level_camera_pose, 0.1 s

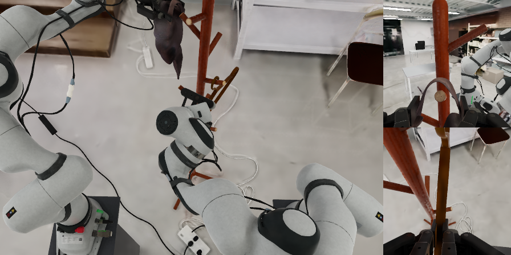R 55 1122 579, 31 82 48, 86 -4 -50, 11. L -33 771 758, 82 14 -56, -57 3 -82, 62. Camera 2353, 2 90 43, 100 -2 0
R514780395531582548586496450011 L492693440582514444443503418062

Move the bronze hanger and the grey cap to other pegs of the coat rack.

R509783399530581550587499450000 L500699433581517444443499418023
